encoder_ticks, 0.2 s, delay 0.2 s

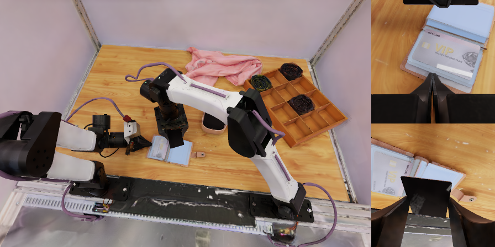R joints 60 135 120 -76 4 41, 207 74 73, 7 -3 -100, 32 -95 5, 52. L joints 4 79 6 15 67 57, 181 173 21, 28 -90 -33, -96 -29 -1, 0. Camera -116 -3 714, 50 5 -86, 11 -99 0
2731,3580,3418,1188,2098,2514,52,2095,2947,2114,2222,2806,2693,0

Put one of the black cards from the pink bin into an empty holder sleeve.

2754,3611,3431,1177,2076,2710,47,2095,2955,2111,2206,2779,2699,0
